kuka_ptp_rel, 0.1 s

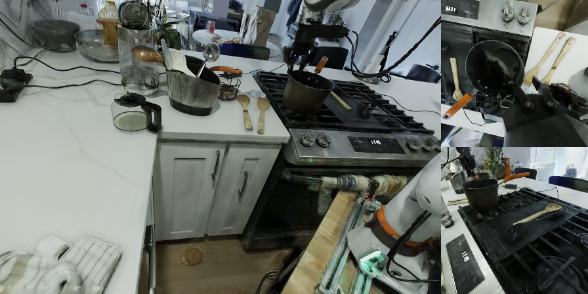R joints -11 3 -12 -103 -5 105 10, 523 -239 191, -5 -9 -99, 52 85 -11, 43. Camera 225 620 447, 43 -65 -63, -74 -65 16

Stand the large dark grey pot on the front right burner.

PTP_REL {A1 -0.06, A2 0.12, A3 -0.04, A4 -1.40, A5 -0.02, A6 1.51, A7 0.02}
GRIP(41.8)
